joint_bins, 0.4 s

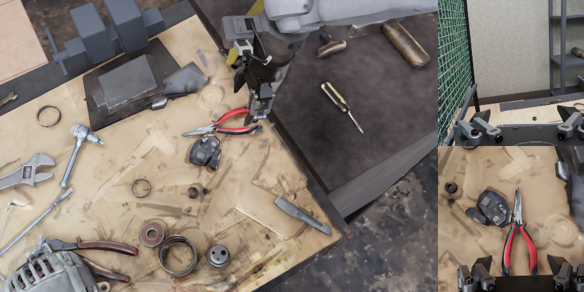R joints -107 -57 32 96 85 -9 -37, 465 -307 78, 10 22 -97, 91 -42 0, 75. L joints 99 -61 -72 -136 -40 33 21, 421 320 250, 93 -27 -24, -28 -96 -2, 90. Camera 170 -22 846, 31 -24 -92, -61 -79 0

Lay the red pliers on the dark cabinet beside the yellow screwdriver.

108 127 136 122 130 131 140 215 128 128 128 128 128 128 128 255
